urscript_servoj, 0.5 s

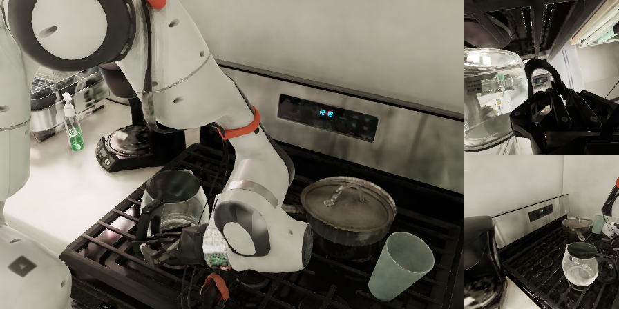R joints -1 16 -35 -145 49 89 -159, 287 4 122, -11 93 -34, -98 -5 19, 15. Camera -208 -478 778, 72 41 -55, 49 -87 0
servoj([-0.0159, 0.2877, -0.6169, -2.5277, 0.8502, 1.5460, -2.7678])
rq_move(212)

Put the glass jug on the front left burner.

servoj([-0.0189, 0.2892, -0.6093, -2.5283, 0.8591, 1.5597, -2.7624])
rq_move(243)
